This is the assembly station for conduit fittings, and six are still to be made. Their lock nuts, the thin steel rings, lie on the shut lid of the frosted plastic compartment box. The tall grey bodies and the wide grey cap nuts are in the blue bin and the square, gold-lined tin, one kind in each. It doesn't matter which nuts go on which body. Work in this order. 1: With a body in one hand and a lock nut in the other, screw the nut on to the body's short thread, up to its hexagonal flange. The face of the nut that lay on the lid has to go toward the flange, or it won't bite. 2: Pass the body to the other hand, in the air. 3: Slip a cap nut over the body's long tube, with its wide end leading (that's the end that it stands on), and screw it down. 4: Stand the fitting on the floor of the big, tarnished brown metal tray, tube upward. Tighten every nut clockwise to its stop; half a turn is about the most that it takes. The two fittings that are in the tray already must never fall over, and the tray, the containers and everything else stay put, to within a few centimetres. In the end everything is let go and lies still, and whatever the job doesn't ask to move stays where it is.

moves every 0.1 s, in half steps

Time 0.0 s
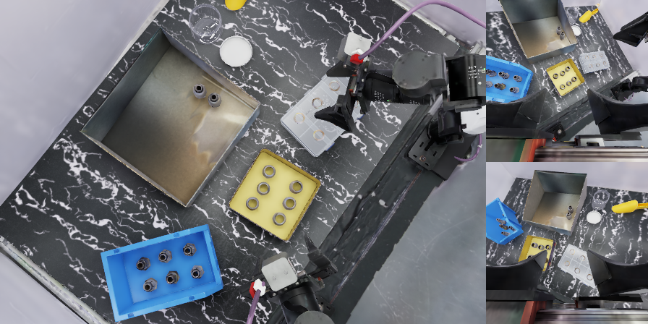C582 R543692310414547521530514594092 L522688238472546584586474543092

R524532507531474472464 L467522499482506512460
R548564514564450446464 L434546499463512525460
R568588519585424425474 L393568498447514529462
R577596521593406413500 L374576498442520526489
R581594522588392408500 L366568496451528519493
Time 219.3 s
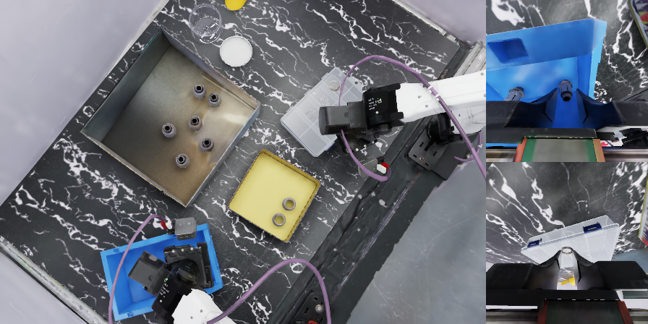C582 R563744308499600501409499459026 L477748220505597525599491514041

R508502498
R508500498
R508500498 L500500500500500500460
R508502498 L502500500500500500460
R508502498 L500500500500500500471
R508502498 L502500500500500500473
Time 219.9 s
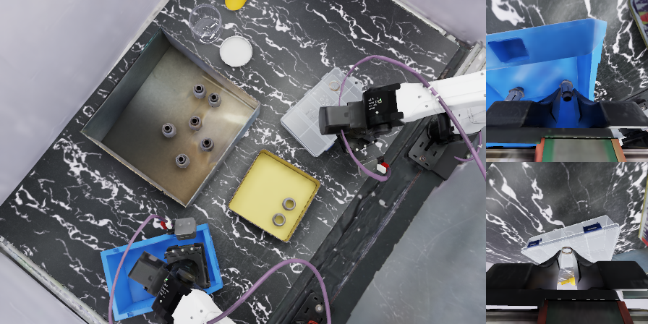C582 R563744308499600501409499459026 L477748220505597525599491514028

R508500498 L502500500500500500473
R508502498 L502500500500500500473
R508502498 L511486493497500497490
R508500498 L520472489496500491490
R518488498500498492490 L523444493497496488490
R531474499499498486490 L524414497499490488490
R518446500500498492490 L525376527515462484490
R502418500500500498490 L532350550530434481490
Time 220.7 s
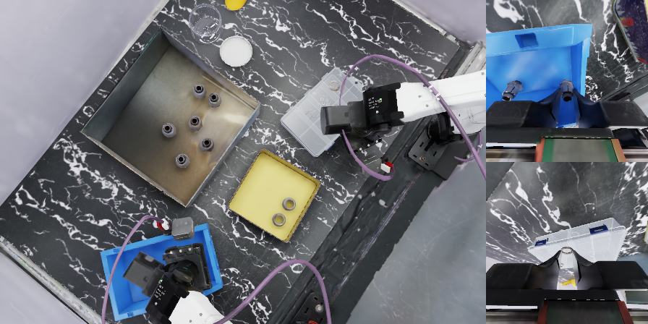C582 R566743308504600501409505459026 L479739221510596526597484521028

R449386473501490541490 L565344567538414460490
R414368448501478576490 L590346578540404442490
R407352417497470603490 L616358584537404418490
R402340395492466619490 L627364588533408402490
R413338389484468620490 L633362589524416388490
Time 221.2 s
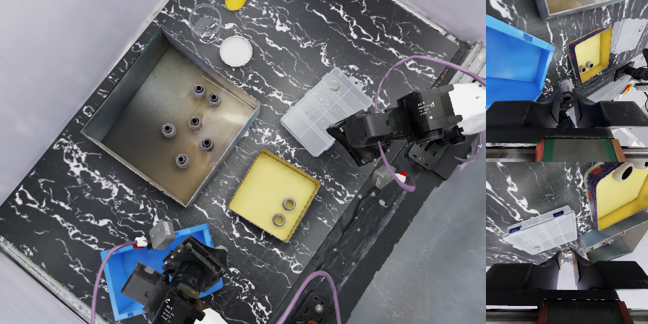C582 R556722296463593495423466445026 L493717233519583553561448560028

R419334387478472620490 L636356590517422379490
R429322387470476620490 L635352588507434371490
R439310387464480619490 L634352582498442365490
R457306391456482613490 L628354573487454361490
R471302398451484608490 L620358567479462363490
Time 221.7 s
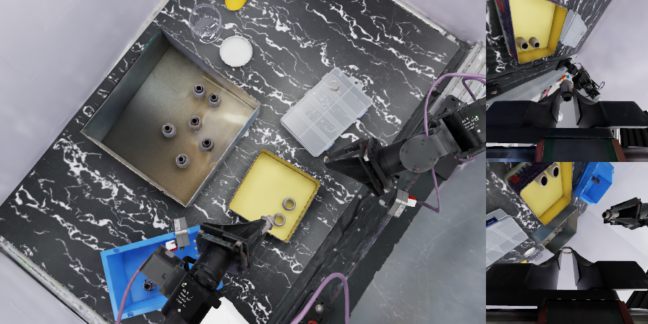C582 R548702274422556472467425442026 L515698248549557565487430571028

R481320408451486591490 L608376557474476377490
R490334418452488579490 L597394549471488392490
R480374439465492553490 L574430528482498432490
R467414456479498534490 L553462515492502465490
R464438475486502520490 L530480504497502486490
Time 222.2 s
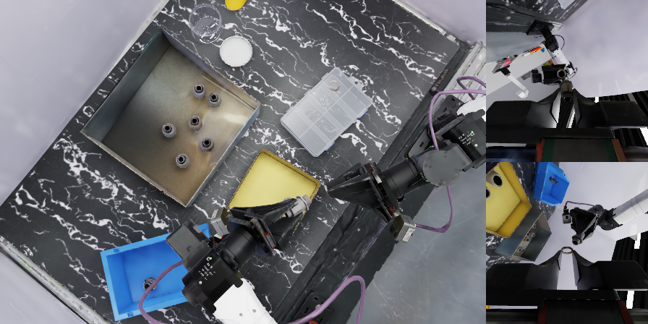C582 R544691260415531458492413451026 L528686255568538563455454577028

R469438480488502517490 L520484499
R481414488485502524490 L518480498
R488404492482502527490 L516480496506502499490
R491408496483502526490 L516480496506502499490
R493412497483502524490 L518482496506504499490
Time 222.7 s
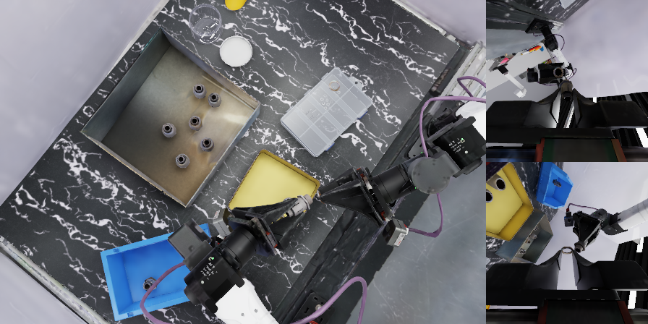C582 R542693258415533458491414450026 L529686255568538563454456577028

R493414497483502524490 L516484496506504499490
R493414497483502524490 L510488498
R495420497485502522490 L504494499
R498440500489502517490
R501462504492502512490
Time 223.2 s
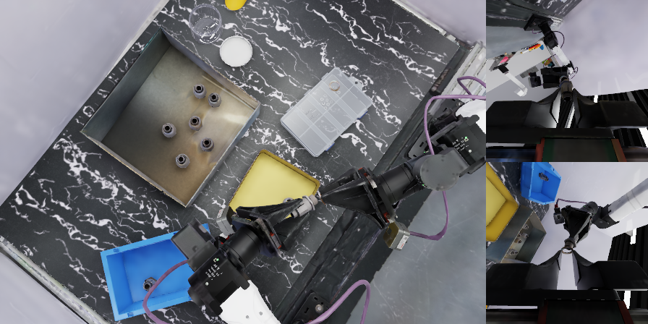C582 R541684257412522457499410456026 L531684255569536563455454576028

R503482503497502505490
R502496502
R502506500
R500508500
R500508500
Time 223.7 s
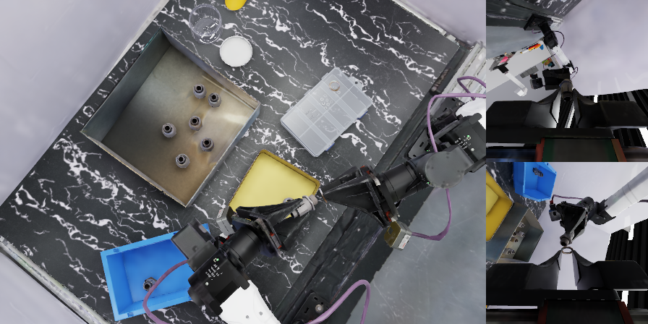C582 R541681258411520458500410457026 L531684255569536563455454576027

R500508500
R500508500
R500508500
R502508498
R502506498
R500504500
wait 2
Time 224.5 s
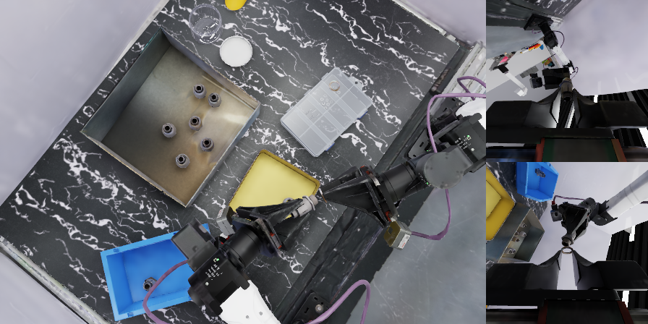C582 R541682258412521458499410456026 L531684255569536563455454576027

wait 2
R500502498506500509490
R497504497512502516490
R493504495510502516490
R490510492509502510490
R488518492505502505490
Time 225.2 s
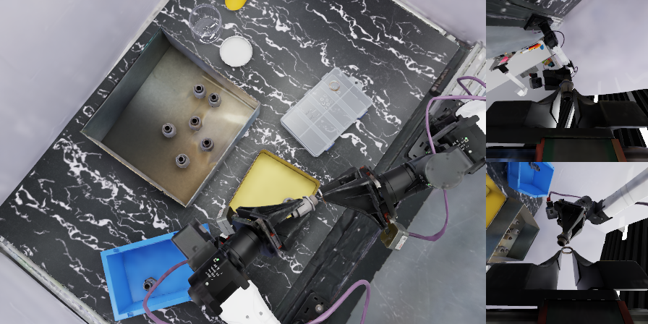C582 R540680258410517459504412453026 L531684255569536563455454576027

R488520492
R492516494
R497512497
R500510498
R500510498
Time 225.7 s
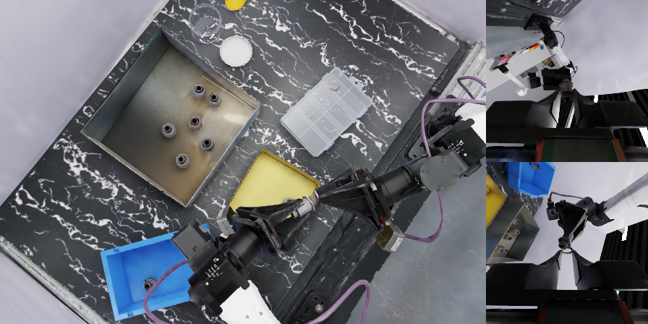C582 R539681257410517460505412452026 L531684255569536563455454576027

R500510498
R500514498
R500516500
R502516500
R500510500
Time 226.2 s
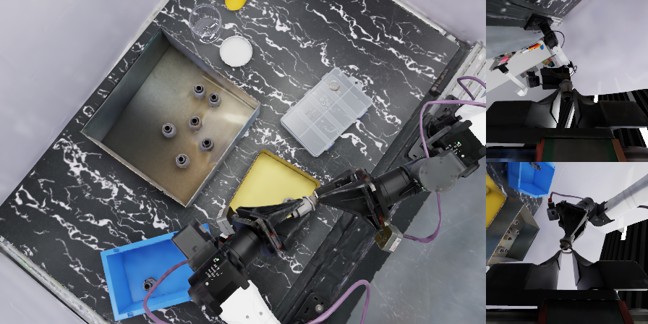C582 R539682257410516460505412452026 L531684255569536563455454576027

hold
hold
hold
R497500497
R494500493
R495500495
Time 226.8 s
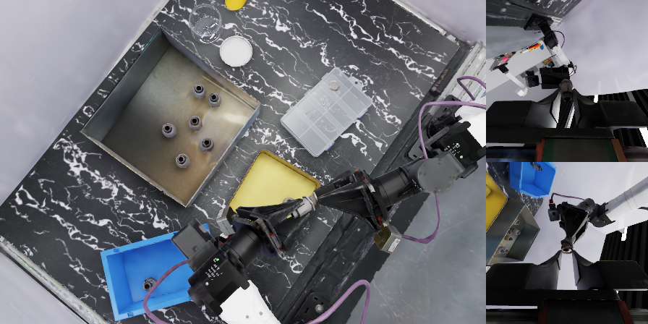C582 R538683257410517460505412452026 L531684255569536563455454576027

R497494497
R498492498493500497490
R495494497486502493490
R494498499470504486490
R492502500457506481490
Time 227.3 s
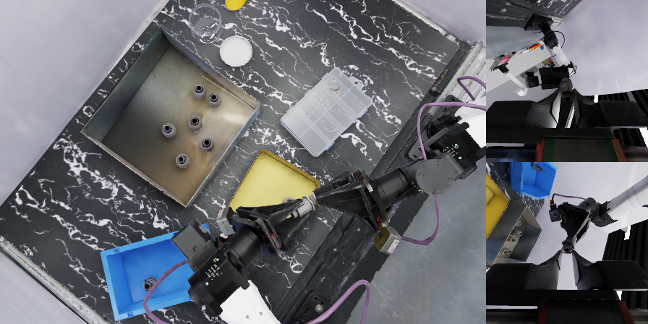C582 R538684257410517461502410456026 L531684255569536563455454576027

R494504499452506478490
R493506497450506477490
R500500500500500500490
R500500500500500500490
R500500500507500503490
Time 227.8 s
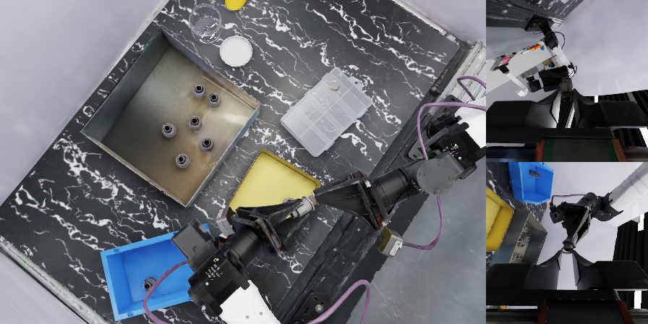C582 R538684257409516461497405468026 L531685255569537563455454577027

hold
hold
R494506499498498500490
R489510496497496503490
R487510497496494509490
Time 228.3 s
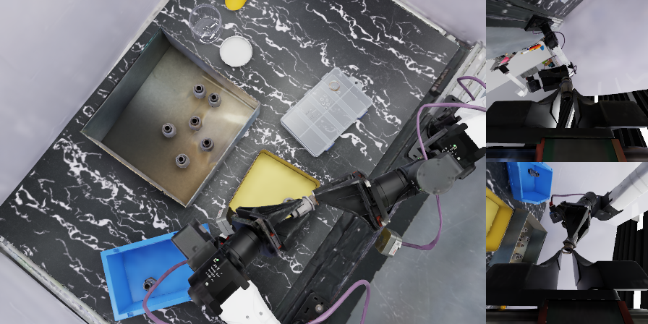C582 R538684257409514461499405469026 L531684255569536563455454576027

R488510492497490513490
R490508492498488519490
R490508492497484523490
R492504492496484528490 L504498501
R493502489496482530490 L504498501
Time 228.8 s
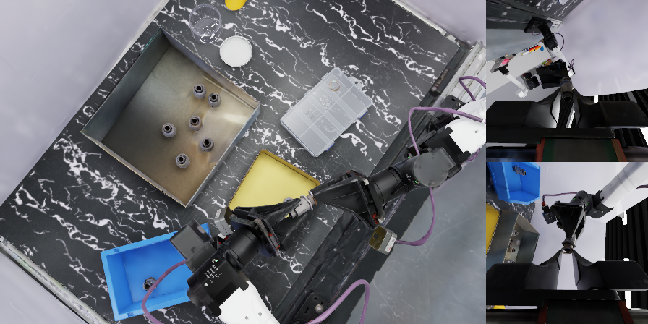C582 R537685257410499457514405473026 L530685255568537563455453576027

R495500489499482531490 L506498499
R495496489499482533490 L506498499
R497494488501484531490 L508498498
R498492490502488528490 L508498498
R502492491504490518490 L506498499
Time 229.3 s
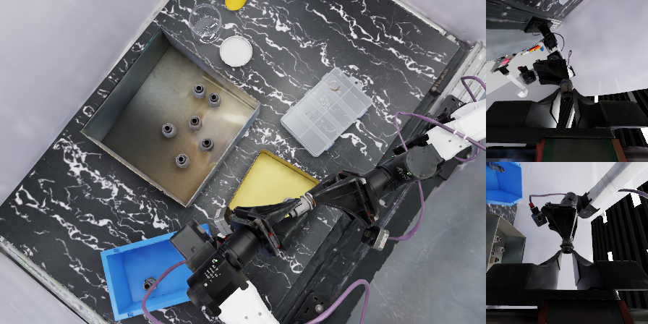C582 R536684256414482452533409475026 L530685255568537563455453576027

R505490493505492511490 L506498499
R505490493503494505490 L506498499
R503492493503494503490 L504500501
R501494494502494502490
R501494494502494502490
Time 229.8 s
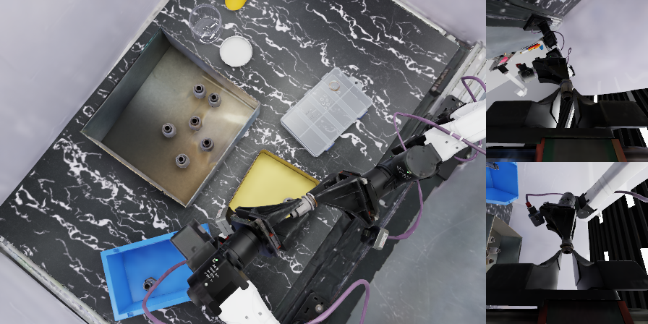C582 R536684256415480451536410475026 L530684255569536563454454576027

R501494494502494502490
R501496494502494502490
R501494494502494502490
R501494494502494502490
R490510494479492480490
R480524492456488459490
R483524489427480441490
R485524487407476427490
R487524487400474420490
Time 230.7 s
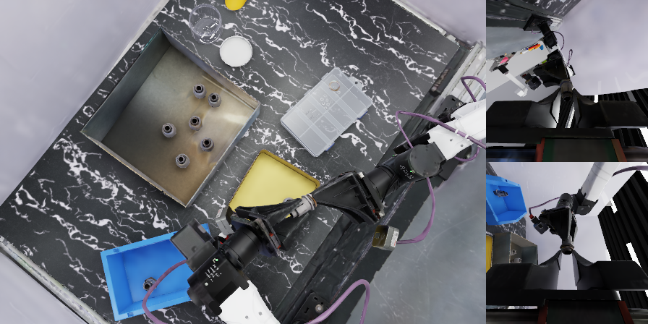C582 R536683256416479450520402507026 L530684255569536563455453576027

R489522486397474419490
R491520486395474419490
R493518485395472419490
R496516482395470419490
R497512480395468419490
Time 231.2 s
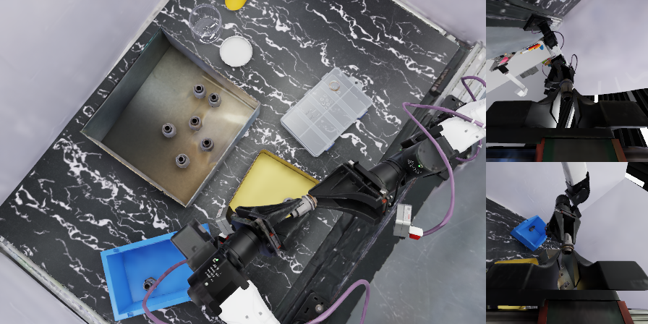C582 R536683256415480451486420558026 L530684255569536563455453576027

R497508480394466422490
R499506480394464422490
R499502480394464424490
R501498479393464426490
R502494481393464426490
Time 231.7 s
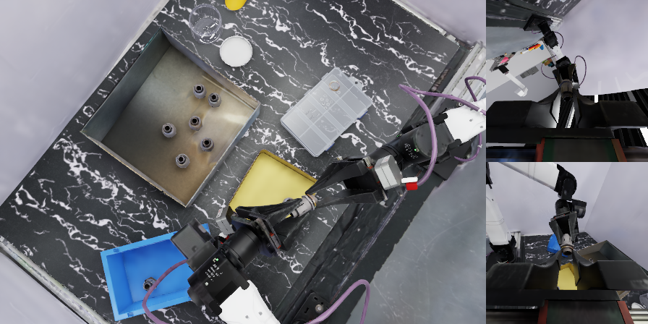C582 R535682257415481450452485587026 L531684255569536563455453576027

R502492483393464428490
R501490485393464428490
R499488488394466430490 L496502499
R500484490394466432490 L496502499
R498482490395468434490 L496502499
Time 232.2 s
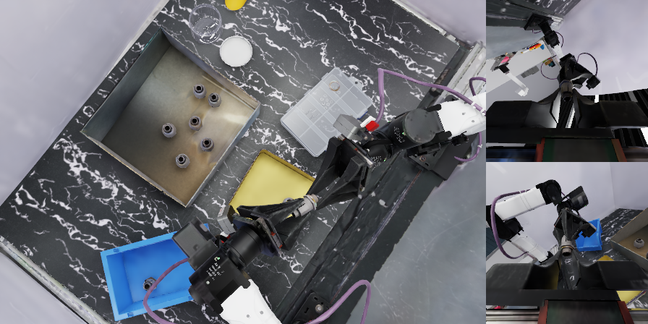C582 R535682257416483449448554566026 L531684255570536562456453576027

R498480492393468434490 L496502499
R497478495393470436490 L496502499
R498478498391470437490 L496502499
R497478503392472439490
R497478503390474439490
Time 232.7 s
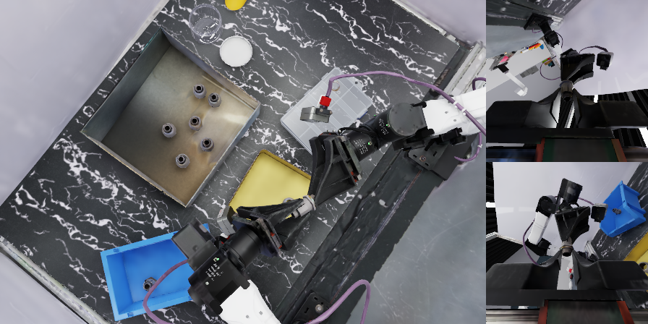C582 R535682257417483446472595514026 L531684255570536562455455577027

R495478505390476439490
R500500500500500500490 L496502501
R500500500500500500490 L495504503506500509490
R500500500514504507490 L495504503508500508490
L493504504506498507490
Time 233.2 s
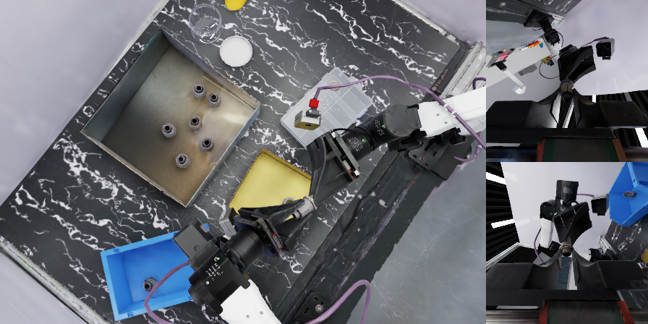C582 R535683257418482446481598496025 L532684255570535562454457577027

L494504501503498505490
L494504501
R502492498479492488490 L496504499
R504486499458488477490 L496504499
R504488499445484467490 L498504498
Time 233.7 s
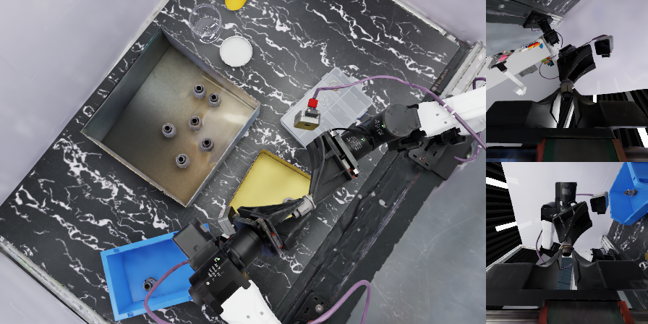C582 R534683258417482447485598490025 L531684255570535562454455577027

R502490500439482465490 L498506498
R500500500500500500490 L498506498
R500500500500500500490 L498504498
R500498500507502505490
hold
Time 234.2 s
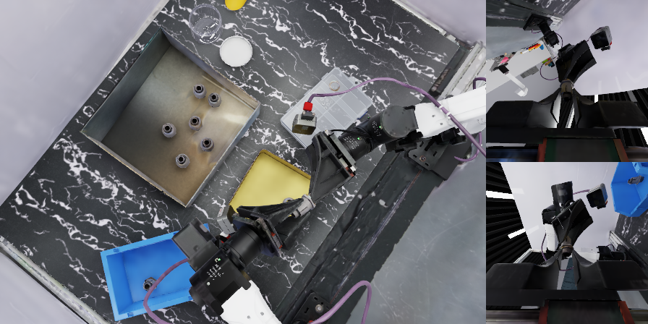C582 R534683258417482447492598480025 L531684255569535563455453576026

hold
R502498502501494504514
R505498505499488506514
R508498506499488506513
R508500508499490506500
R506496507499494504500
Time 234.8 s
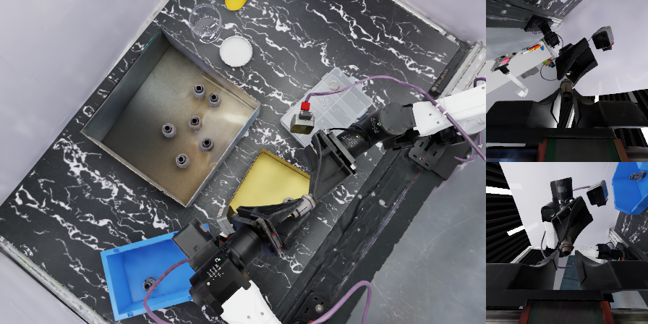C582 R535684258420482443491598480038 L531684255569536563455453576026

R505496505
R503498505
R501498506
R501500506
R501500506
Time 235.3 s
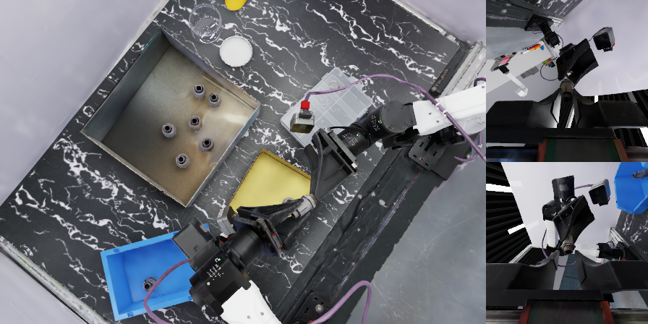C582 R535683258421480442490598480038 L531684255569536563455454576026

hold
R500504502
R498504500
hold
hold
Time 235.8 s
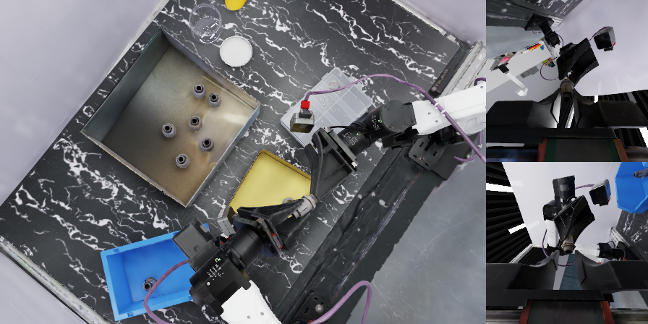C582 R535683259421480442491597480038 L531684255569536562455454577026

hold
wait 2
R497502503498498502500
R495502505499496504500
R495502505
R500496502
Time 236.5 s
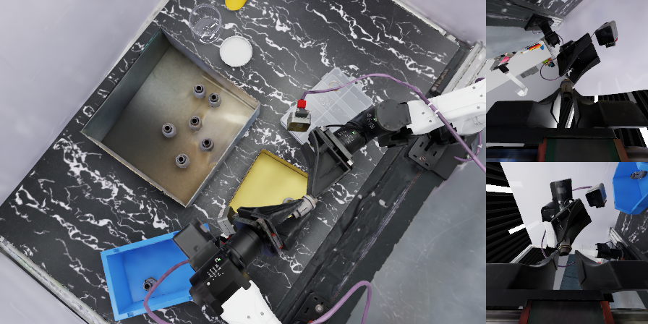C582 R534685260421481442491597479038 L531684255569536562455454577026

R506488499499498506500
R505486497
R503490497
R502492498
R502492498
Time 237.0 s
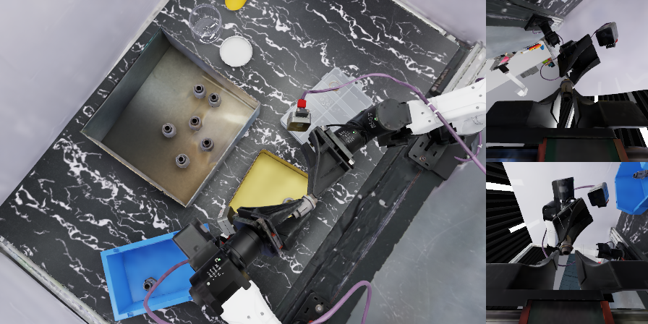C582 R534684260422479441490597479038 L531684255569536562455454577026

R502494498
R502494498
R502494498
R502496500
R500494500
R500496500
R500494500
R500496500
R500496502
R500496500
R500496500
R500496500
R500496500
R500496500
R500496500
R500496500
R500496500
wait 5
R500498500500500500462
R500498500500500500462
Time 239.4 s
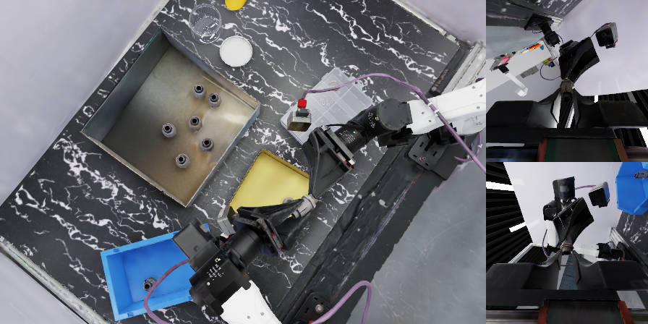C582 R535684260422479441489597479022 L531684255569536563455454576026

R500498500500500500475
R500498500500500500483
R500498500500500500483
R500498500500500500483
R504498501500498500490 L502500491500502500520
R511498502 L504498483498506500520
R525508513507498505490 L491498471499508506519
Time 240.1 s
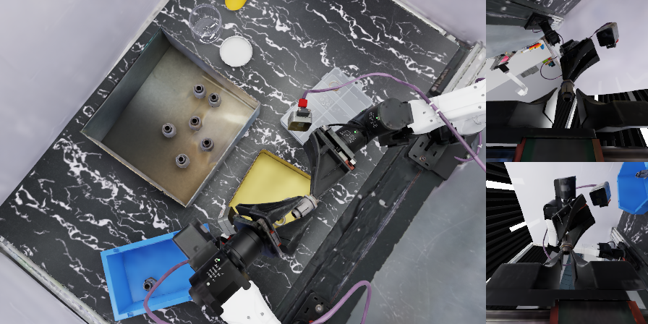C582 R535682260423478441488597479018 L531683254570536562456454577043

R539522520514498507490 L477500460498508511500
R542540529548508530490 L470546468499522539500
R542554531578518552490 L476590477495538569500
R537546528604524577490 L490628490495560594500
R533544527619526590490 L491648498494574608500
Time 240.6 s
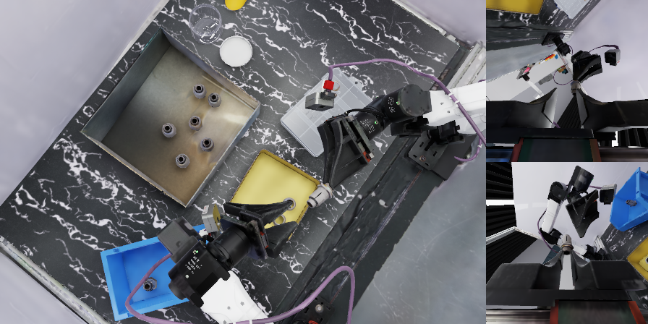C582 R543681265426474439458590512018 L527691253567552553480444581044

R527544529627528596490 L492656508497588613500
R523548530629530598490 L482658512498592617500
R519550530629532598490 L475656518500596615500
R517550531629532598490 L472650521499600613500
R515550531627530598490 L469642528498600607500
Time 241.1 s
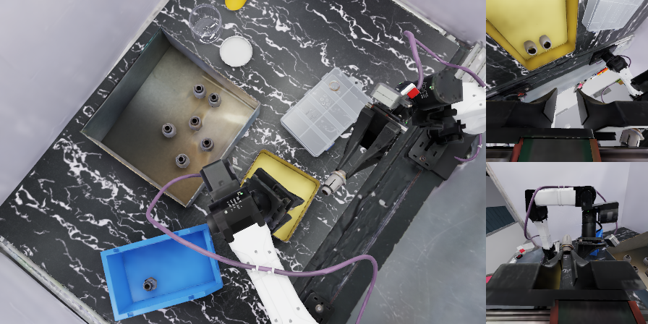C582 R549677270432471432427514567018 L531716256546587518557455569044

R512550534625530597490 L469636534497600601500
R511552532620530596490 L475626534498590589500
R511552532618528596490 L482616537497582579500
R511550530616528595490 L485600524500552553500
R511548530614528595490 L488592509499528531500
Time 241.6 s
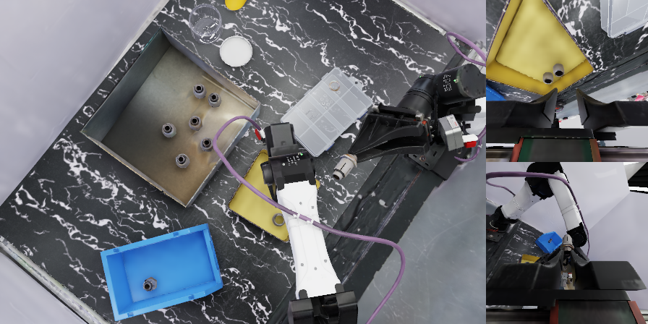C582 R554674275437475426457432559018 L535734262516599502593484532044

R513548528609526592490 L481574490494510518500
R514550526607526590490 L477558481493504514500
R514550524602526585490 L478540485495504513500
R513548522599526582490 L478530485495504513500
R510548524580524562490 L477522489495504513500
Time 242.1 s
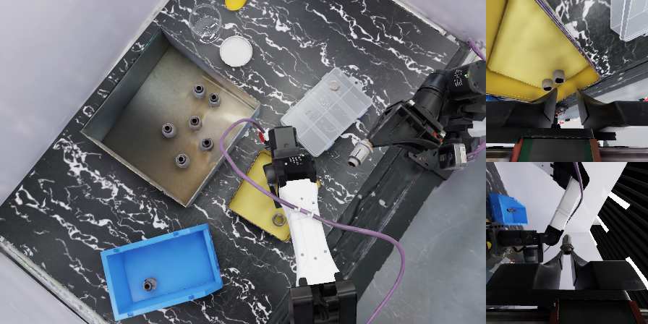C582 R561670279438482424529404499018 L536742261515599500595486529044

R504550526561524543490 L477520489495504513500
R494554520535516519490 L478518486495504513500
R485562514518508500490 L476518487495504513500
R480562511505504487490 L481516488494504512500
R479560509500504482490 L485512489496504509500
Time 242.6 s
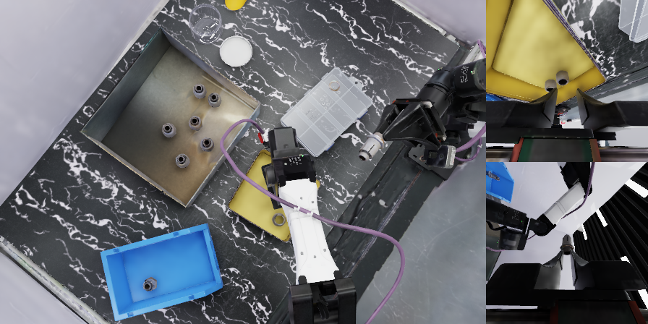C582 R563669281435484425549417476018 L534744260510599499596490528044

R477560509497502478490 L490508494497502505500
R477560509495502479490 L495502497
R479554509495502479490
R485536507496502484490
R495514503498502492490
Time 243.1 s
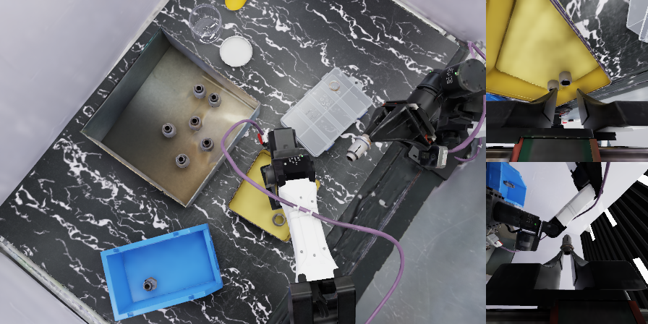C582 R561677282434489426541412476018 L533745260508600498596493527044

hold
R502496500
R502492500
R502492500
R502492500 L501498504
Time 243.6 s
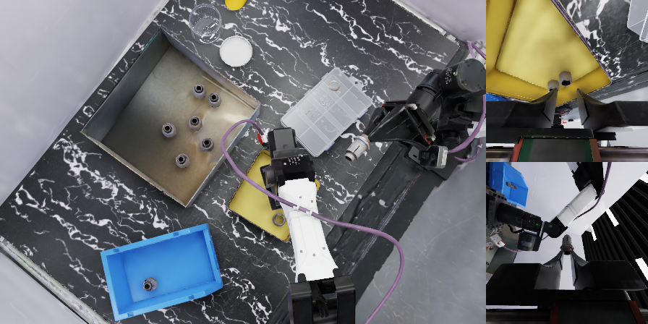C582 R561677282433490426539411477018 L533745260508600497596493527044

R500492500 L501498504
R500494502 L503498503
R498494502 L503498503
R498494502
R500494500 L503498503
R500496500
R500496500
R500496500
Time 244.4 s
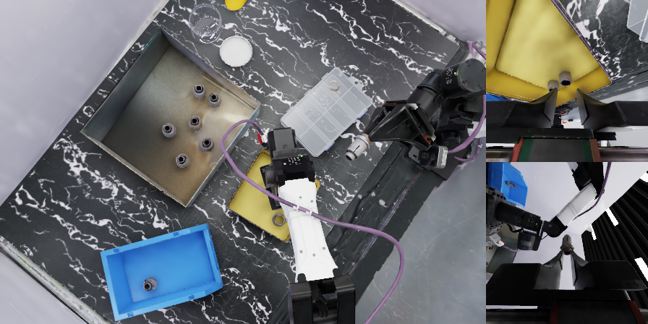C582 R561677283433490427540411476018 L533745260509600498596492527044

R500496500
R500496500
R500496500
R500496500
R502496500
R500496500 L498510502502502502500
L495520507504506501500
R502496500 L497530505504506501500
L498540500
L500546492
L501548485494504499500
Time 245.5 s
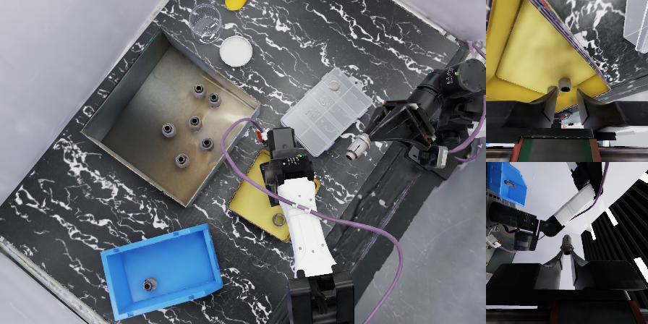C582 R561677283433489427540412476018 L533748262509600501596491526044

L500542482494504499500
L501534479494504499500
L501526479494504499500
L500518482494504499500
L500516484
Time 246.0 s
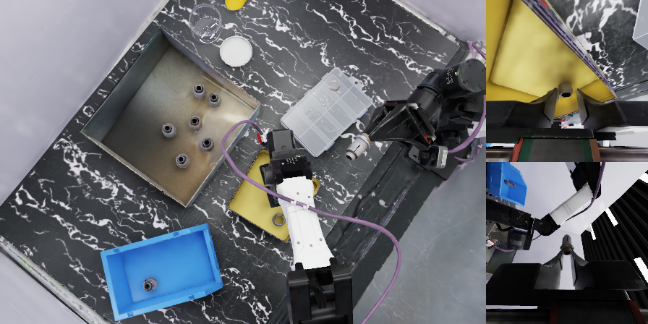C582 R561677283433489427540412476018 L533752262509600500596492527044

L500514484
L500512484
L500512484
L500510484
L501508487
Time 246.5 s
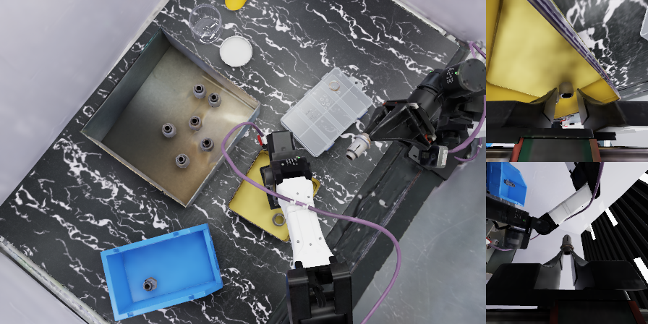C582 R561677283433489427540412476018 L533753260509600498596492525044

L501504494
hold
hold
hold
hold
L500500500500498502460
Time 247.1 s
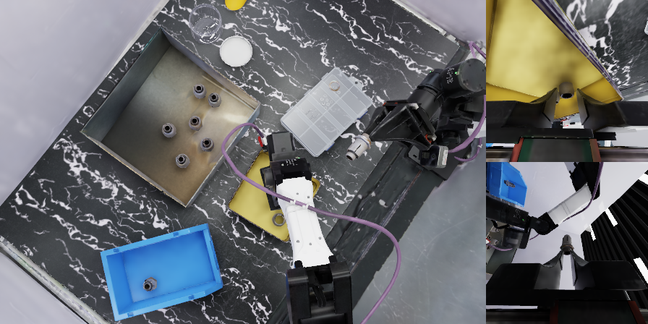C582 R561677282433489426540412476018 L533753259509600497597492525038

L500500500500498502460
L500500500500498502467
L500500500500498502468
L500500500500498500468
hold
L500484490496500501490
L502468481492500500490
L508442488495502495490
L512414497500506492490
L521372530535520475490
